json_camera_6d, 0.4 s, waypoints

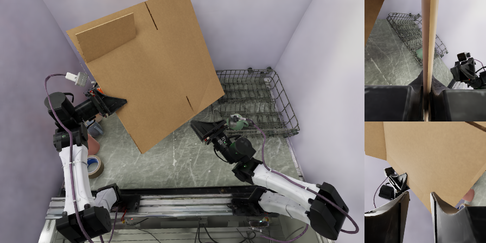R 48 8 758, -60 -76 26, 2 31 95, 34. L -214 -75 718, 73 -58 38, 54 14 -83, 3. Camera 956, 0 -55 -83
{"right": {"position": [0.048, 0.008, 0.758], "rotation": [0.803, -0.573, 0.165, 0.022, 0.305, 0.952], "gripper": 0.034}, "left": {"position": [-0.214, -0.075, 0.718], "rotation": [-0.426, -0.805, -0.413, 0.540, 0.140, -0.830], "gripper": 0.003}}

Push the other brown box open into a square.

{"right": {"position": [0.055, -0.029, 0.784], "rotation": [0.682, -0.730, -0.042, 0.161, 0.094, 0.982], "gripper": 0.027}, "left": {"position": [-0.220, -0.047, 0.728], "rotation": [-0.275, -0.729, -0.627, 0.631, 0.355, -0.690], "gripper": 0.000}}
